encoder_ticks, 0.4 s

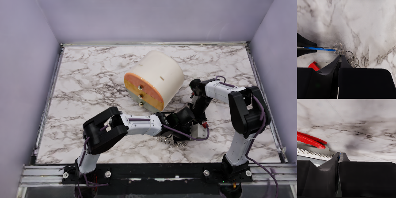R joints 18 107 62 -55 -18 25, 208 -165 22, -26 25 -93, -17 -96 -21, 3. L joints -67 114 69 -7 18 25, 152 -140 28, -5 -66 -75, -99 12 -5, 3. Camera -164 38 965, 49 0 -87, -1 -100 0
2249,3262,2754,1420,1844,2327,3,1287,3339,2838,1965,2254,2327,3

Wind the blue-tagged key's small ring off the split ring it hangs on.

2248,3263,2754,1427,1847,2329,0,1287,3339,2838,1965,2253,2327,0
